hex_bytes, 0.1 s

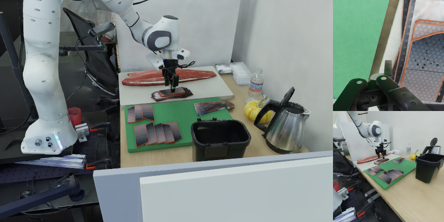R 18 667 1150, -1 100 -1, -41 0 91, 66. Camera 741, 0 57 82, 100 0 0

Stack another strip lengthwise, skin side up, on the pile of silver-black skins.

8717CD7F77F281170C3F4
